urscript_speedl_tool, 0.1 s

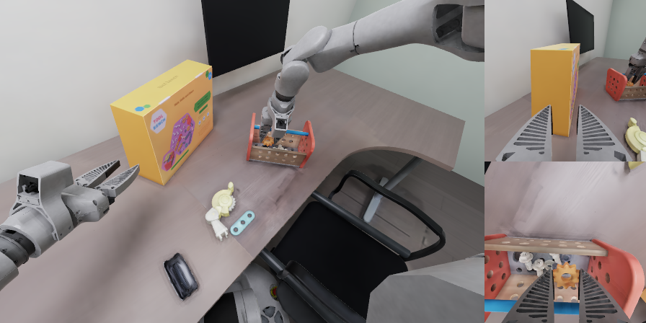R 154 519 600, 1 97 26, -100 -1 5, 46. L -265 409 326, 18 35 92, 98 0 -19, 47. Base. Head -12 48. Camera 625, 7 74 67, 100 -9 0

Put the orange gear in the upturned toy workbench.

speedl(in_tool([0.022, -0.003, 0.111, 0.04, 0.04, 0.04]), a=5) # right
rq_move(170) # right
speedl(in_tool([0.000, 0.000, 0.000, 0.00, 0.00, 0.00]), a=5) # left
rq_move(153) # left
set_base([0.000, 0.000, 0.00])
set_head([0.00, 0.00])
